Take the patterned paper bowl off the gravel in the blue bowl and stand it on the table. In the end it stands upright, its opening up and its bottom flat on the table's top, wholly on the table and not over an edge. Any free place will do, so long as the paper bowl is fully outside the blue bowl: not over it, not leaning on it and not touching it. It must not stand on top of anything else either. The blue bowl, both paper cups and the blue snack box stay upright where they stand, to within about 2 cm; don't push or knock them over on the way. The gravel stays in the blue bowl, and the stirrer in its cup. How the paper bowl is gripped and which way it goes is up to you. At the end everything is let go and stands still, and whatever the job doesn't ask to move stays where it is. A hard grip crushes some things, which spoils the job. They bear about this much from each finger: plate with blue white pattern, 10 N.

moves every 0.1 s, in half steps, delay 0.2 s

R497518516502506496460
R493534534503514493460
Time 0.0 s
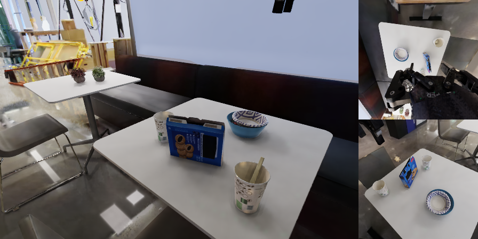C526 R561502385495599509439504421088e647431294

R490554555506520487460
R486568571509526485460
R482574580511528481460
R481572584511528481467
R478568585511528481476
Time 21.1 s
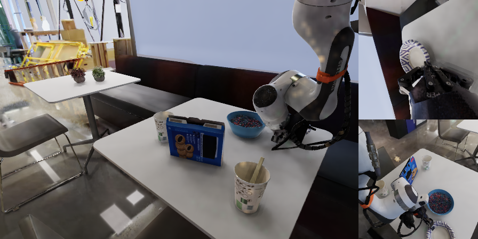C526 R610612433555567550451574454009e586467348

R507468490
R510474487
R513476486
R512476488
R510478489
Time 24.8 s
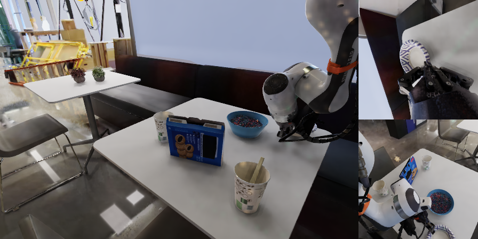C526 R615610432551574544445567451009e591463349

R501514487494496508500
R501512489495496506500
R501510489495496506500
R498508490496496505500
R497506492496496505500
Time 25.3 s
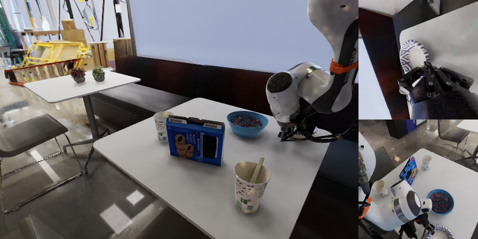C526 R615611432549576543443565450009e592463350

R497504492496496505500
R497504492496496505500
R499504493496496503500
R501502494
R498498495
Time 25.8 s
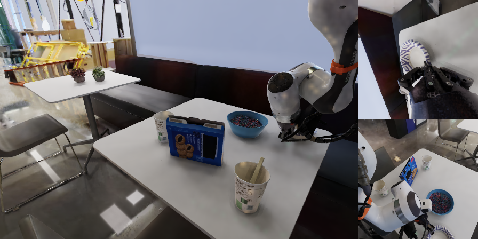C526 R615612431548577542443564448009e593463351

R497496496
R497494496
R497494496
R499494497
R501494498
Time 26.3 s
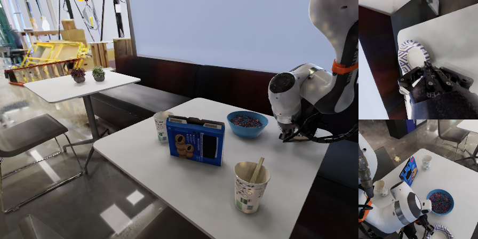C526 R615613431547578542443563447009e594463351

R501496498
hold
hold
hold
hold
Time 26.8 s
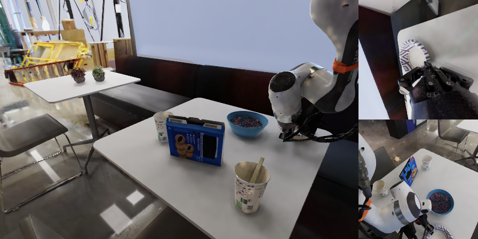C526 R615612430547578542443563447009e594462351

hold
R502500501502500501511
R502500501502500501511
R502500501500500500510
hold
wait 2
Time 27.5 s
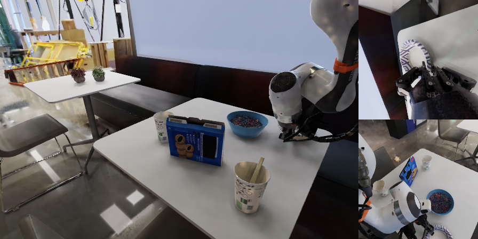C526 R615612431547578543443563447021e594461350

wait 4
R492488494
R484474488
R471452473
R459434461
R460402457501500498520
R465378457501502498520
R479356466499502497540
R489342471498502499540
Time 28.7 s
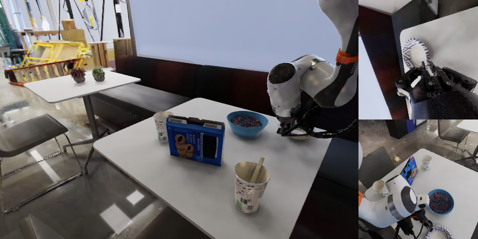C526 R610603428546578543443563447027e598455345

R499382475498500499540
R501426474497500501539
R503470475496502500531
R503494479496502498522
R503502488497502496514
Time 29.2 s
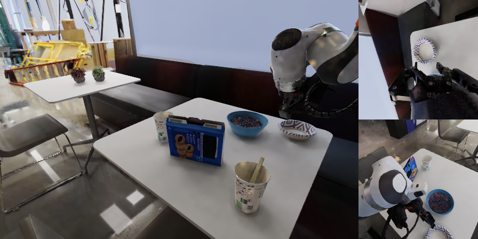C526 R608582426545578544443563448071e610441334

R501502494497502496505
hold
R496500500
R496498503
R497498505
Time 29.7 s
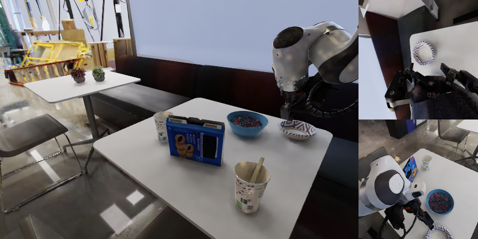C526 R609582424546578542443562447088e611440332

R497498505
R497498505
R497498505
R498500504
hold
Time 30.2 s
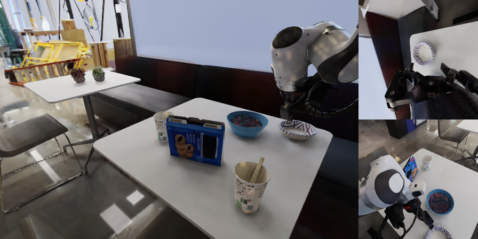C526 R609582424546578542443563447088e611440332

hold
hold
hold
hold
hold
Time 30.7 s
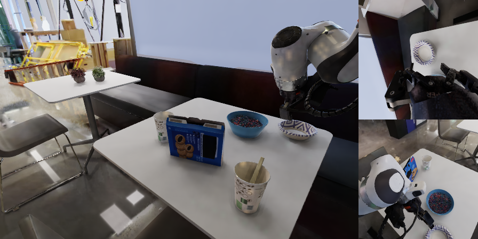C526 R608581424546578542443563447088e611440332

hold
hold
hold
hold
hold
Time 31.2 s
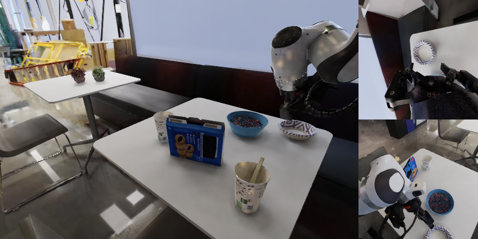C526 R608581424546578542443563447088e611440332

hold
hold
hold
hold
hold
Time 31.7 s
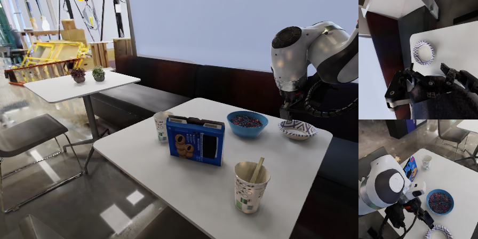C526 R608582424547578542443563447088e611440332

done
